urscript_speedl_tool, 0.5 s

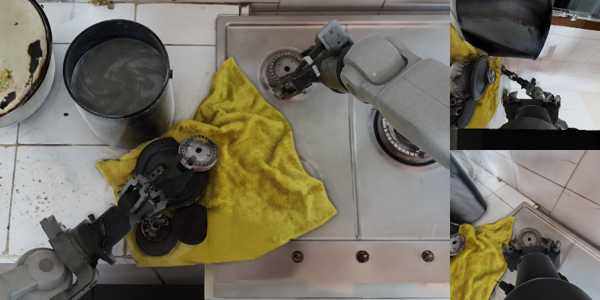R 116 1203 534, -36 86 36, 71 0 70, 88. L -61 1047 304, 76 -12 64, -14 -99 -2, 89. Camera 1222, 0 95 30, 100 0 0

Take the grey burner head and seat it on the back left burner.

speedl(in_tool([0.020, -0.002, -0.068, 0.00, 0.00, 0.00]), a=5) # right
rq_move(0) # right
speedl(in_tool([0.000, 0.000, 0.000, 0.00, 0.00, 0.00]), a=5) # left
rq_move(1) # left
